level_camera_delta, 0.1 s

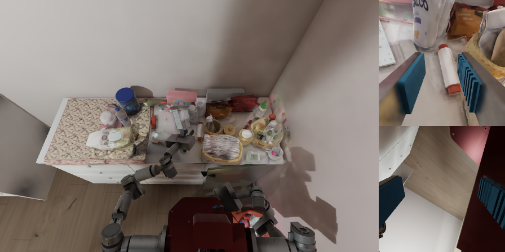R 99 1135 123, -69 72 -8, 50 38 -78, 74. L -23 997 503, 38 52 76, 92 -30 -25, 32. Camera 1128, -2 88 48, 100 2 0

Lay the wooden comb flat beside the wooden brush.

R500500500500500500501 L552480492514516514501
